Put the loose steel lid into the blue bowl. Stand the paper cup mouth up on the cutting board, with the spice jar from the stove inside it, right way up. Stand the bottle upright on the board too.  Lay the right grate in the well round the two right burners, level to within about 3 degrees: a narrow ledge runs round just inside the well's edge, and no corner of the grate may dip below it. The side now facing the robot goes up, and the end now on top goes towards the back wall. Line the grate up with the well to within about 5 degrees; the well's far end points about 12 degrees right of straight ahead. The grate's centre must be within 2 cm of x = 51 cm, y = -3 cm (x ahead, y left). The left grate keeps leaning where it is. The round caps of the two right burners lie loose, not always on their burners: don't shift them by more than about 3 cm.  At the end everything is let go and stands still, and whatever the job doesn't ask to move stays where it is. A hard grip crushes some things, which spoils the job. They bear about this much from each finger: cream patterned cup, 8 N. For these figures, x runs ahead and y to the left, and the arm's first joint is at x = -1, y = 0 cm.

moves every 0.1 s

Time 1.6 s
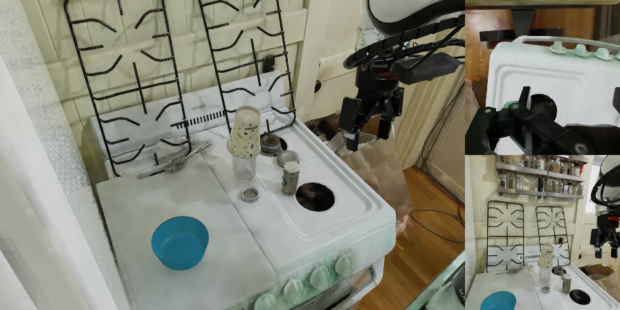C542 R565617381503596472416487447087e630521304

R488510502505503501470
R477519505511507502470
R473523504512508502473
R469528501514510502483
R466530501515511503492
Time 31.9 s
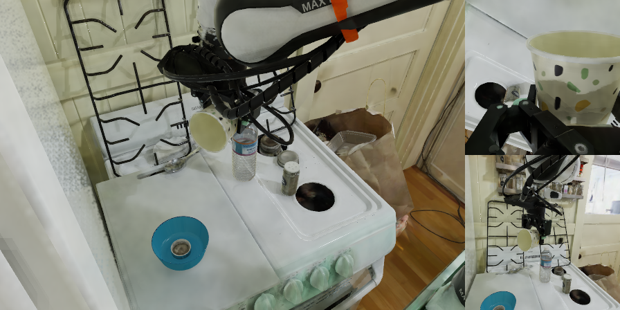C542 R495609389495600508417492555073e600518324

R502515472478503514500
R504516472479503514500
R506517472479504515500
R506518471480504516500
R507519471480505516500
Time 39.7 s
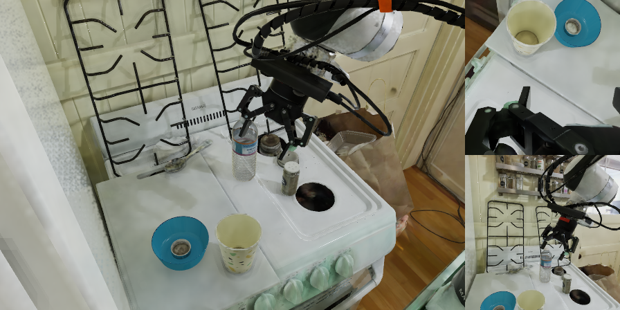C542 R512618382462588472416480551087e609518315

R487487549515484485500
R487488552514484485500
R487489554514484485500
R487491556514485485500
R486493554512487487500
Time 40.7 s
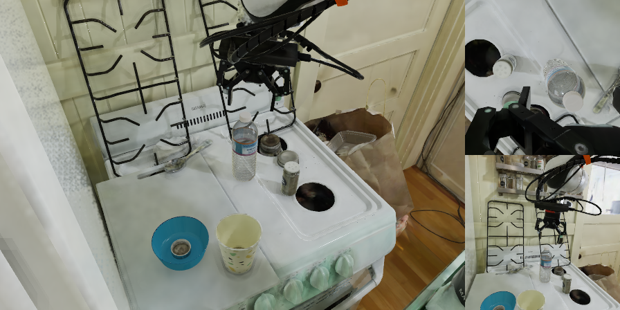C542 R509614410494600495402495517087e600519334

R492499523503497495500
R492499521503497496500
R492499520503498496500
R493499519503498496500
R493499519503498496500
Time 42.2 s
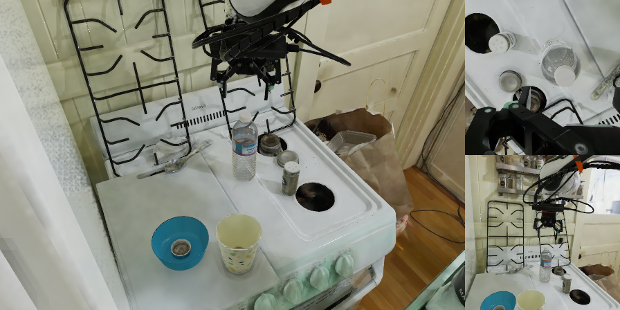C542 R506613419500600499401500512087e596521342

hold
hold
R502499499
R502499500
R502499500
R502499500
R502499500
R502499500
R502499500
R502499500
R502500500
R502500500
R502501500
R502501499
R501501499
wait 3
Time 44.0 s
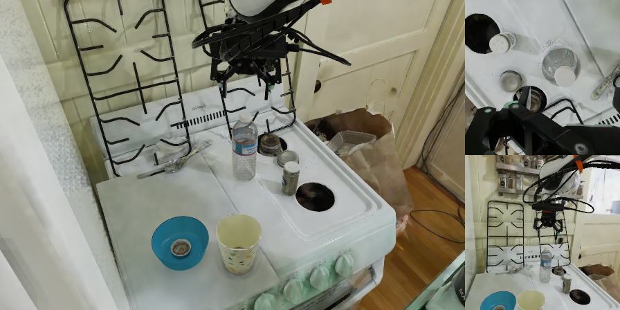C542 R506613418500600500401500512087e596521342

hold
hold
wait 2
R499511500500500500468
R499519500500500501468
R499524500501500501471
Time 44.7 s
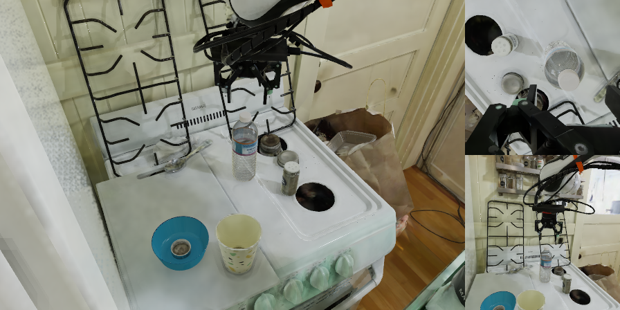C542 R507616417501600499401501512070e596521342

R497520502501500501481
R496519503501500501490
R494517504
R492517505
R492517505
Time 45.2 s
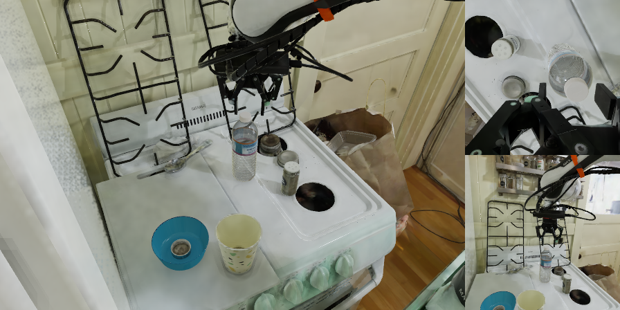C542 R509621417502600499401502511055e596521342

R491516505
R491515505
R491515505
R491513505
R492510505
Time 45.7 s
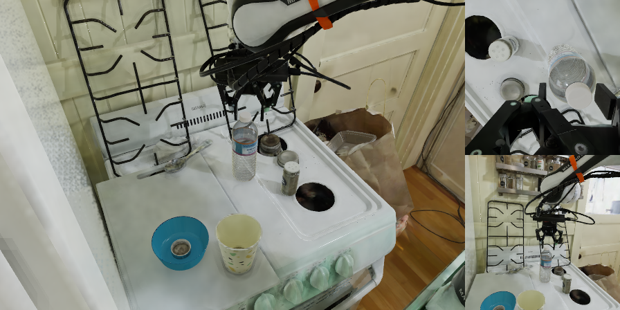C542 R509624417502600499401502511055e596522343

R492508505
R492506505
R492505505
R492505505
R492505505
R493505504
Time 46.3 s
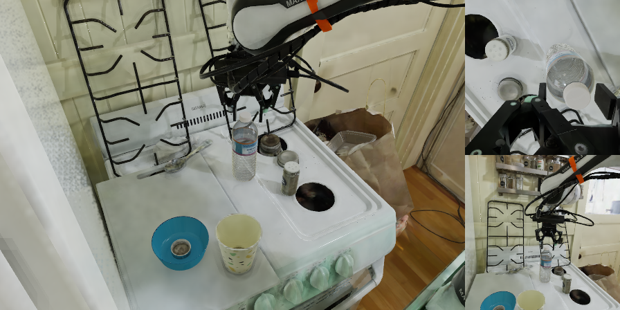C542 R508626417501600500401501511055e596522344

R494503503
R496501502
R497499502
R498498501
R498497501
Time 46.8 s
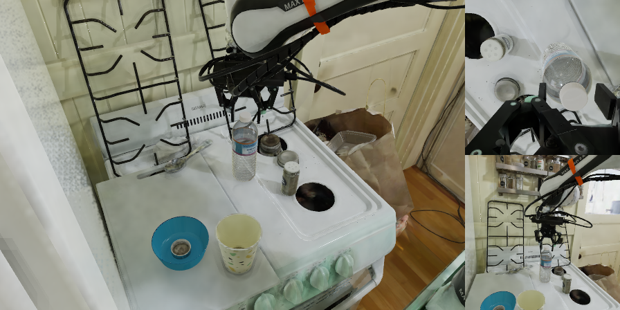C542 R507627418500600500401500512055e595522345

R499498501
hold
hold
hold
hold
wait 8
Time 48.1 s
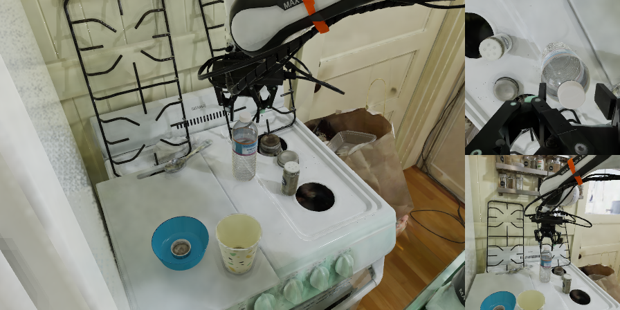C542 R506626418500600500401500512055e595522345

hold
hold
R500500500500500500460
R500500500500500500460
R500500500500500500460
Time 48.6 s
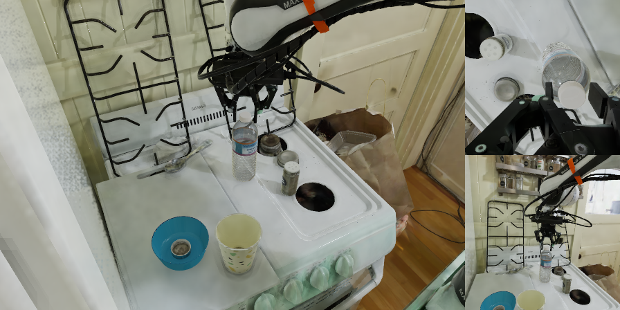C542 R506626418500600500401500512043e595522345

R500500500500500500460
R500500500500500500467
R500500500500500500473
R500500500500500500473
R500500500500500500473
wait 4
R495481494500498500490
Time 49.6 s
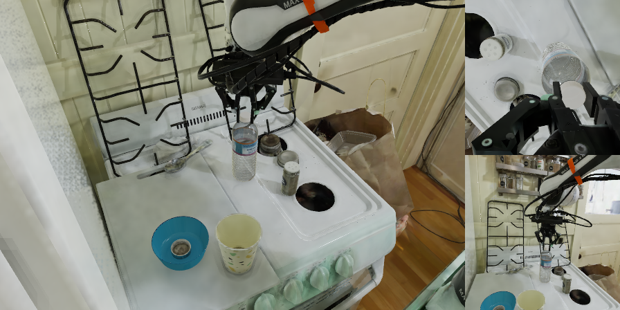C542 R507626418501600500401501512027e595522345

R490462489500495500490
R479463479500490501490
R471469471501485502490
R468480465501482502490
R467489462500481501490
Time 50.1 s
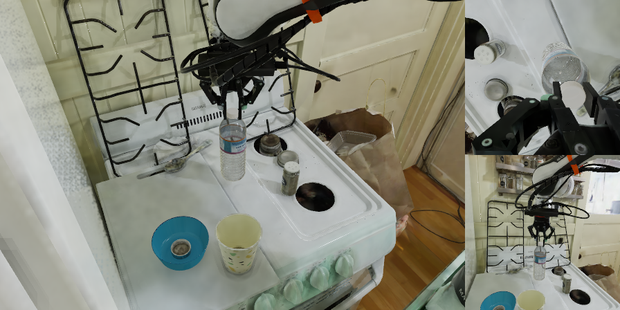C542 R498618409501600500400501500027e594522343

R468492463500480501490
R468493467500481501490
R469495472500482501490
R472497476500483501490
R476498481500485501490
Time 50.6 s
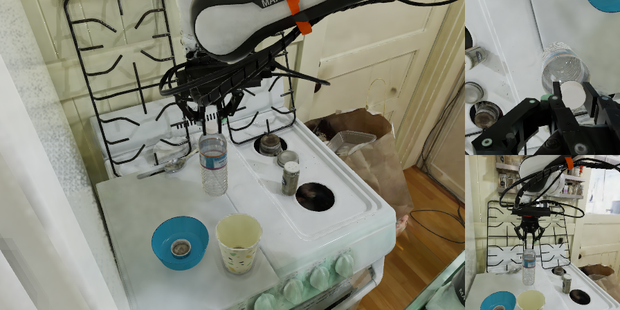C542 R487618396501600500402501480027e591523342

R482498489500489501490
R487501493499491501490
R489504496499493501490
R491506497500493501490
R491504498500494501490
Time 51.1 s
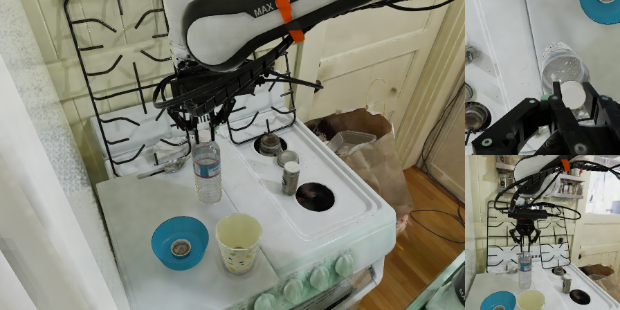C542 R484621393502600500404502473027e589524344

R492503499500495502490
R492503500500496502490
R493504501501496503490
R492505501501496503490
R492505501501497503490
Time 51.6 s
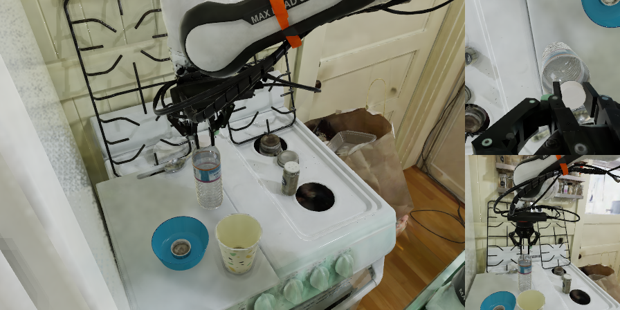C542 R484623393503600499404503472027e588524345

R492503501501497504490
R493502500501497504490
R493502500501497503490
R493502500501497503490
R493502500501497503490
R493502500501497503490
R494502500501497503490
R497502500501498502490
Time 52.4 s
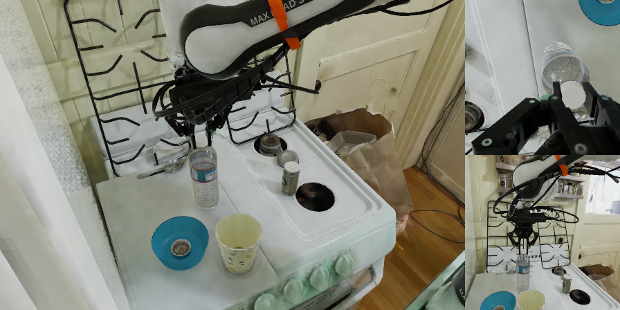C542 R482623393501600500405501470027e588525346

hold
hold
R502502499
R502502499
R502501499
R502501499500500500528
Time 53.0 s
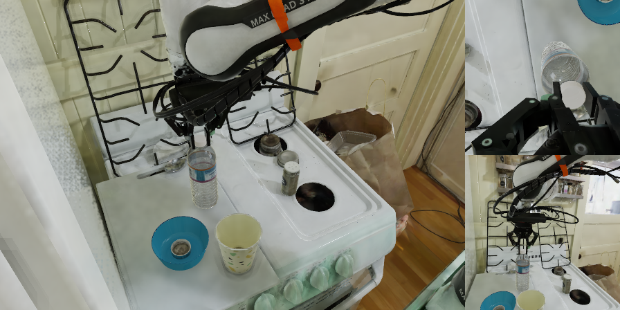C542 R482623393500600500405500469027e588524345

R502501499500500500528
R502501500500500500528
R501499500500500500520
R501496501500500500511
R500495501
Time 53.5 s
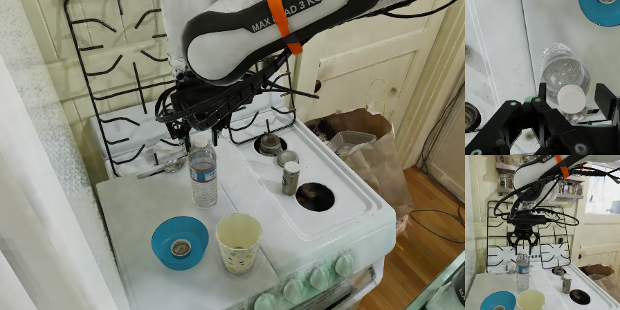C542 R482625392500600500405500469055e588524345

R500495501
R500496501
R500497501
R500498501
hold
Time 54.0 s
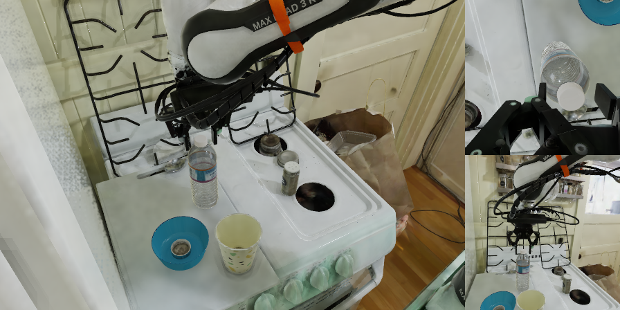C542 R482624393500600501405500469055e588524345

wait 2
R503477500
R505455500499501499500
R519456504499503499500
R532467507499504500500
R543484509499505500500
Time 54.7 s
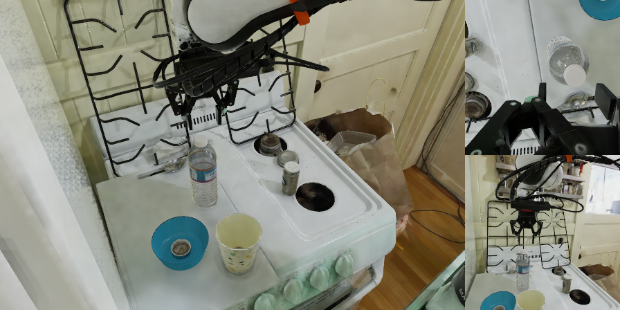C542 R486612396499600501404499472055e592522341

R549502509499505499500
R553513509499505499500
R553518508500505499500
R538515505501504500500
R534519505501503501500
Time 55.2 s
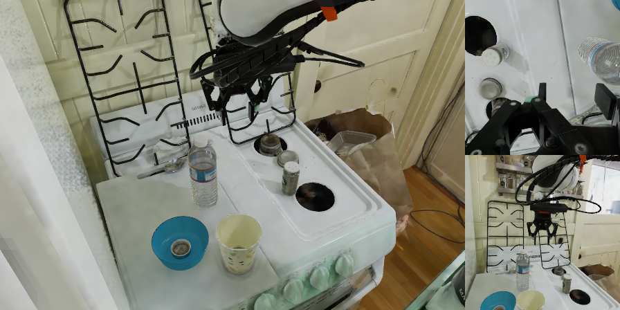C542 R501614400501600499403501477055e597519334

R533523505502503502500
R536529507501503502500
R529524505502503502500
R528526505502503501500
R528528505502503502500
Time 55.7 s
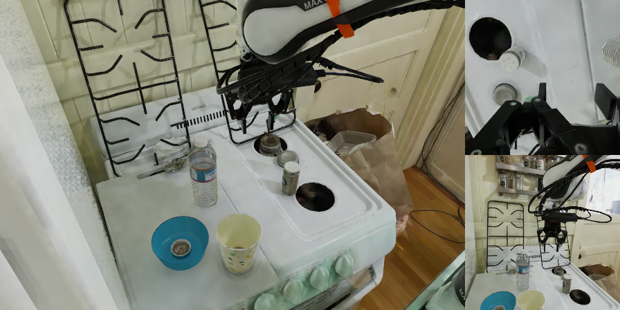C542 R513623403501600499402501480055e600519331

R531532506502502502500
R525525505
R527526505501502501500
R527527506501502501500
R529530507501503502500
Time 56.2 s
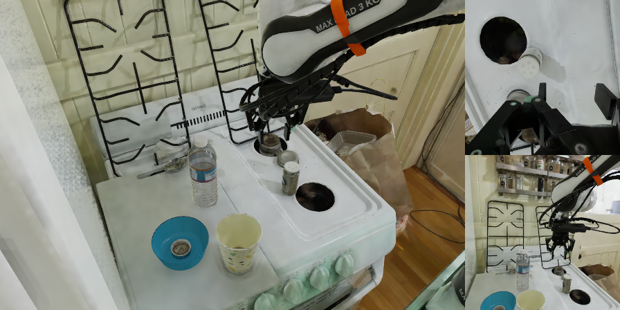C542 R524633406502600499402501482055e601518331

R524525505502502502500
R521523504502502502500
R517520502
R516517502
R514515502
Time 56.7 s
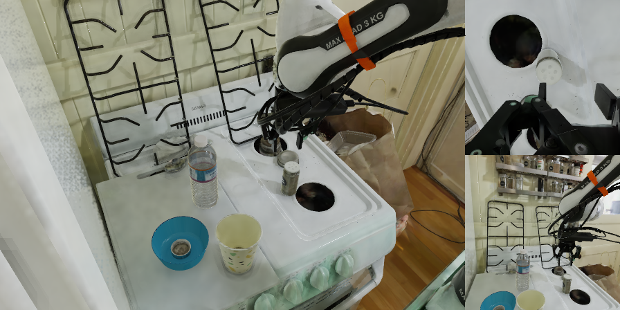C542 R531641408501600499401501484055e602518331

R512513502501501501500
R509511502
R507510502
R506510502
R506511502
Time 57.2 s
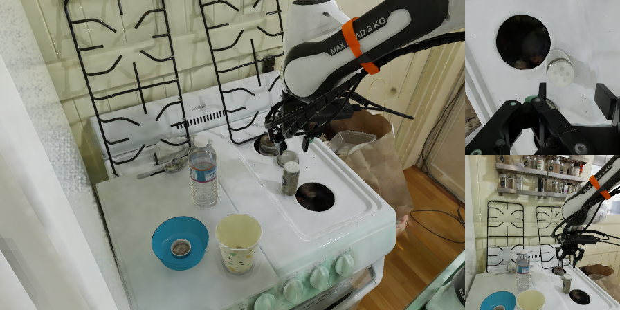C542 R535644409501600499401501485055e602518332

R506511502
R504509501
R502508501
R500506501
R499505501
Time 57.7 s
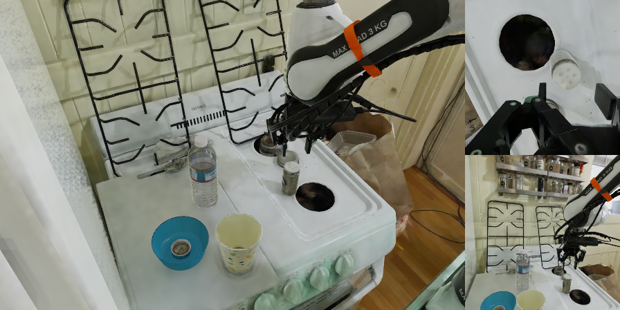C542 R537645409501600499401501485055e603518332

R499505501
R499505501
R499505500
R499504500
R499502500
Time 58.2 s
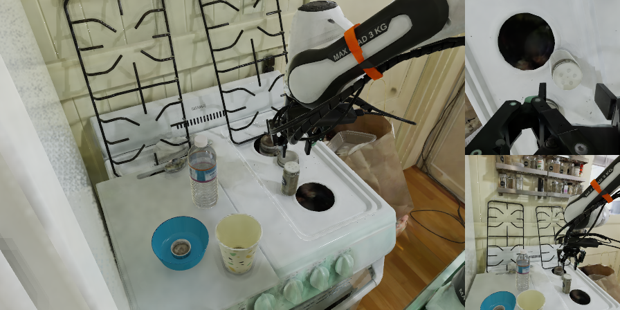C542 R537646410500600500401500485055e602518332

hold
hold
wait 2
R499510499500501500507
R499518499500501500507
R499524498500501500505
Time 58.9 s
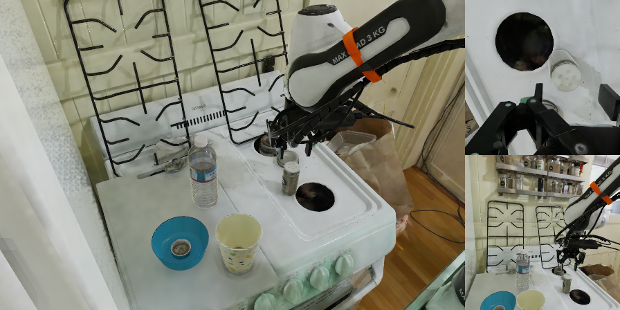C542 R536649409499600500401499485062e602519334

R500520499
R500518499
R501515500
R501514500
R501513500
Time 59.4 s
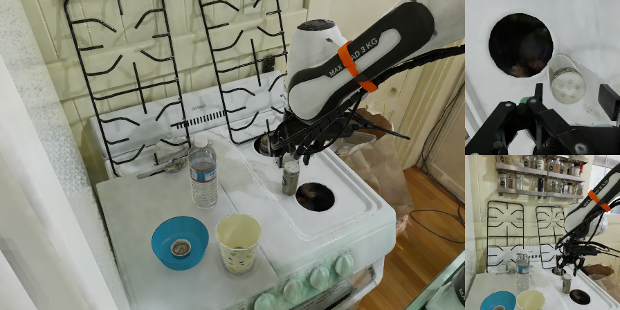C542 R536655409498600499401498484062e601519338

R501512500
R501511500501502498500
R501511500501502498500
R501509500501503498500
R501506500501503499500
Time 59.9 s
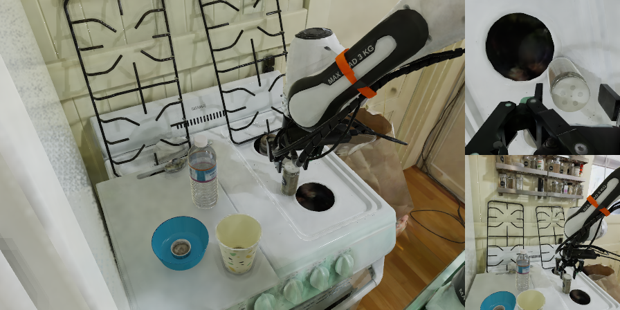C542 R536659409499600499401499484062e600520341

R502504500501503499500
R502502500501502499500
R502501500501502498500
R502500500501502498500
R501500500501502498500
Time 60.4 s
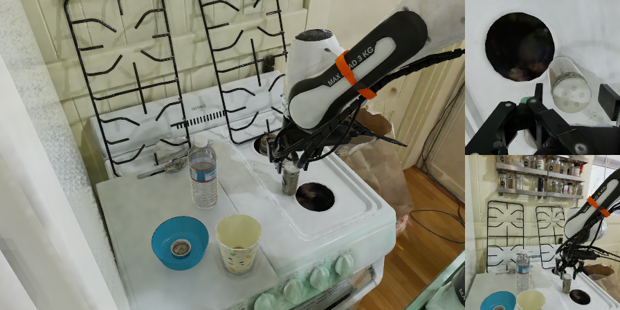C542 R536659409499600499401499484062e599520342

R501500499
hold
hold
hold
hold
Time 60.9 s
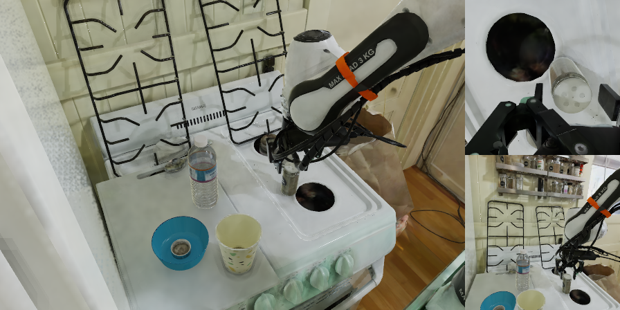C542 R536659409500600500401500486062e599520342

hold
R500500499500500500460
R500500499500500500460
R500500499500500500460
R500500500500500500460
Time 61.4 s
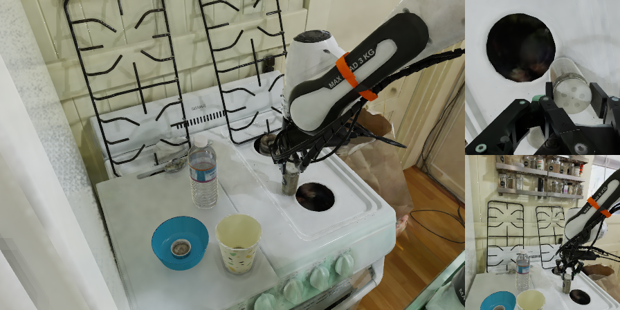C542 R536659409500600500401500486042e599520341

R500500500500500500460
R500500500500500500460
R500500500500500500460
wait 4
R499477499
R499455497
R493436489500499500490
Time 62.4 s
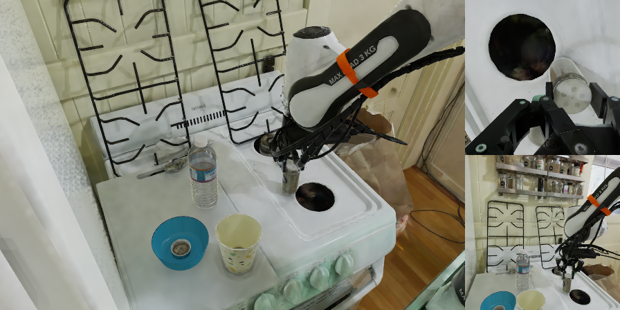C542 R536656409501600500401501487042e600520338

R488423480500497501490
R480425465500494501490
R476433454500492501490
R472443446500490501490
R471450443499490501490
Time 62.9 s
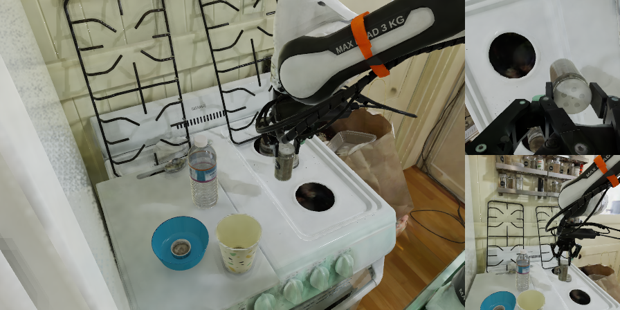C542 R527633396502600501402502481042e606518320

R473459447499492501490
R475466453498493502490
R476471457498495502490
R476476458498495501490
R475478458498495501490
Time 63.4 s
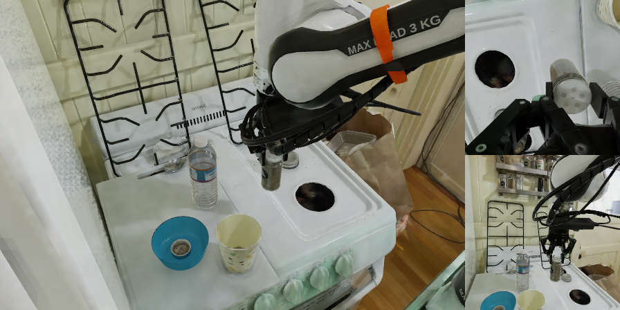C542 R518623379501600502404502472042e610518311

R473480456498495501490
R473483455498496501490
R473485455497496501490
R474487457497496501490
R480488468497497501490
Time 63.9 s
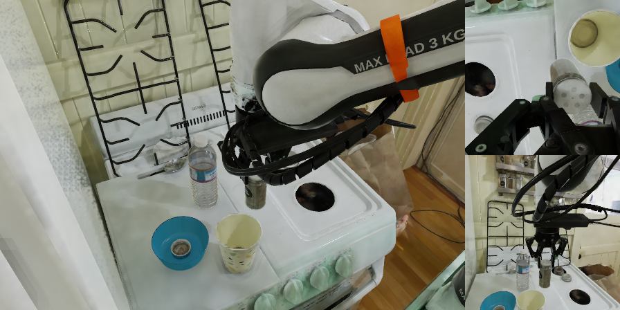C542 R509620364502600503406502466042e611519308

R482490472497497501490
R484492476497498501490
R484494477497498501490
R485494478496498501490
R486495480496499501490
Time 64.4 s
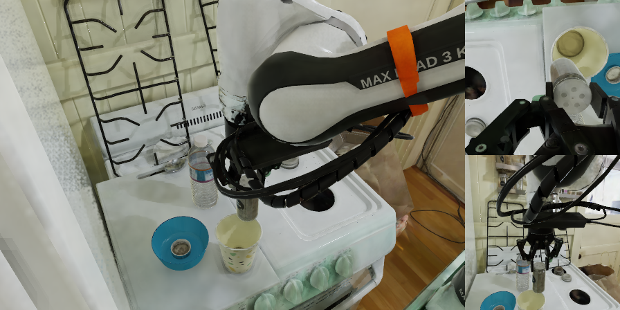C542 R506619357501600504407503463042e611519308

R487495483496499501490
R487495485496499501490
R487495485496499501490
R487495486496499501490
R487495486496499501490
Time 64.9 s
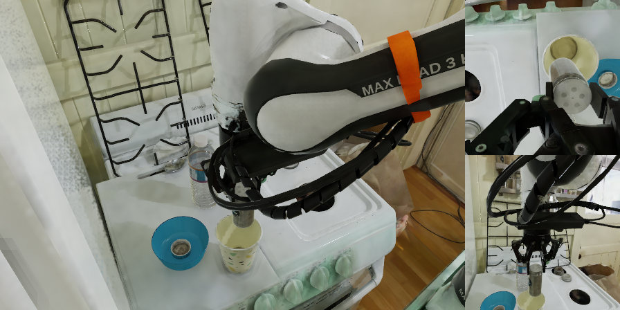C542 R503620353501600504408502462042e610519308

R489495488496499501490
R491495491496500501490
R492495493496500501490
R492495494496500501490
R492495494496500501490
R493494494496500501490
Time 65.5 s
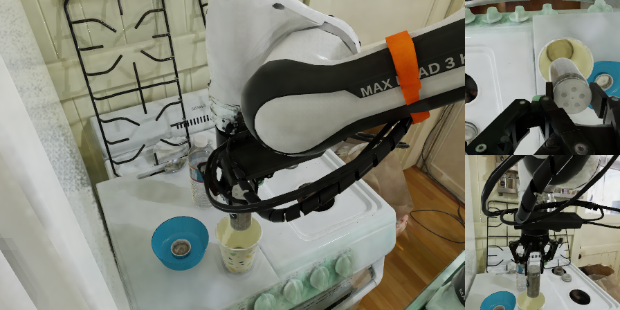C542 R502619352501600503408502461042e610519308

R494495495497500500490
R497497497
R498498499
R500500500
hold
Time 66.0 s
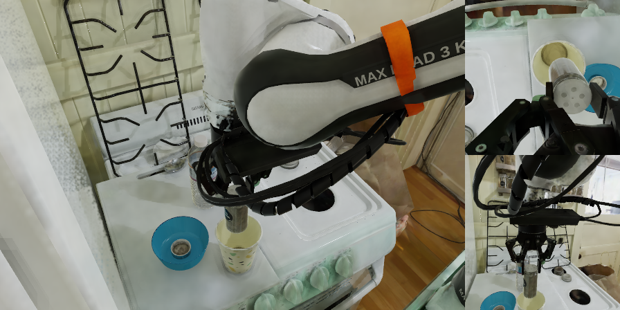C542 R501618350501600500408501462042e609518309

R501500502
R501500501
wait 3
R502510500
R503520500
R503532500
